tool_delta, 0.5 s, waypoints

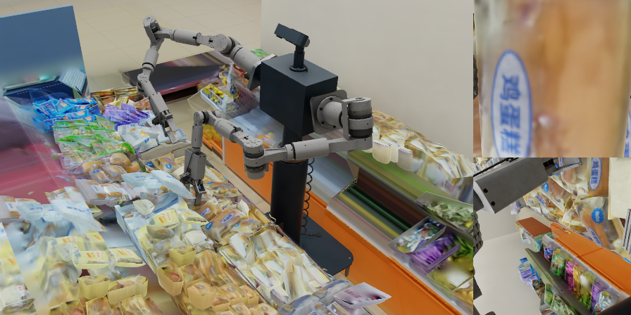R -245 1016 1630, 47 42 -77, -12 90 42, 80. L -171 1168 1414, -10 95 -31, -55 21 81, 80. Camera 1274, 0 56 83, 100 0 0

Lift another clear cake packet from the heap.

R500500500500500500501 L500499492500499499499
